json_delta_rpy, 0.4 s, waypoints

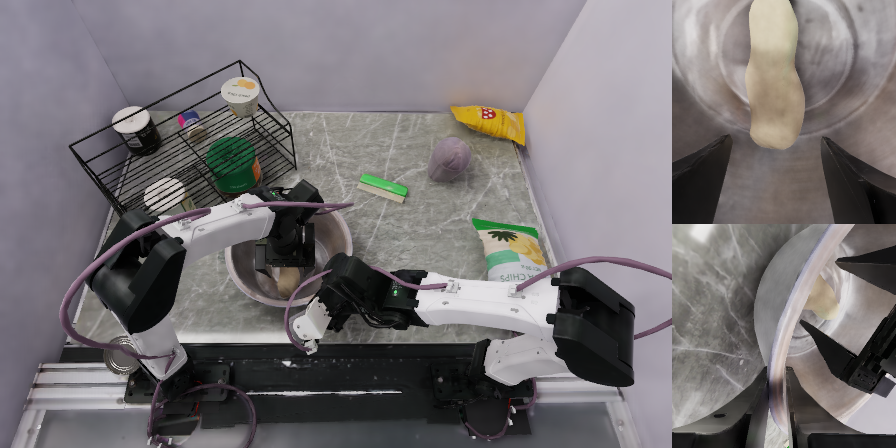R 168 12 101, 24 61 -76, 59 53 61, 15. L 232 96 58, 14 1 -99, 1 -100 -1, 74. Camera -123 8 861, 51 -2 -86, -1 -100 2

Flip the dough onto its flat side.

{"right": {"position": {"x": 0.2, "y": 0.0, "z": 0.0}, "grip": 0.08}, "left": {"position": {"x": 0.7, "y": -0.8, "z": -33.2}, "rotation": {"roll": -0.5, "pitch": 1.0, "yaw": 0.0}, "grip": 0.74}}
